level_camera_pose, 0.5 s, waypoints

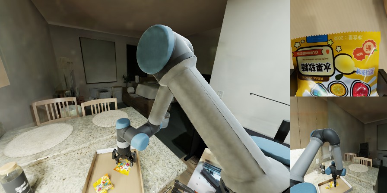R -111 582 462, 0 100 -1, 99 0 -13, 79. Camera 694, 1 29 96, 100 -3 0
R472646366500600499599500487079

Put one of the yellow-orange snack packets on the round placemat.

R462630406500600500600500505079
